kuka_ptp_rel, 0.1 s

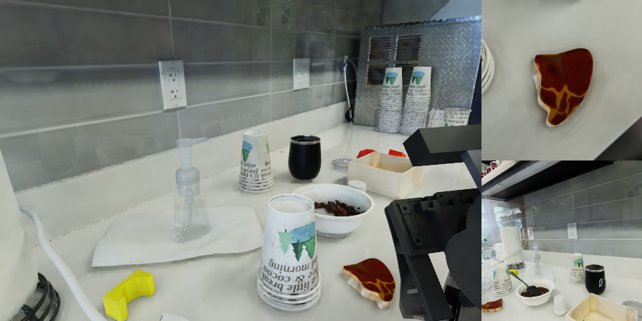R joints 75 95 74 -81 43 108, 150 227 69, 62 -33 -71, -47 -88 0, 73. Camera 72 540 315, 76 -57 -31, -61 -79 -3

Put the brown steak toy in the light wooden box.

PTP_REL {A1 -0.96, A2 -0.70, A3 -1.46, A4 1.46, A5 0.95, A6 -1.07}
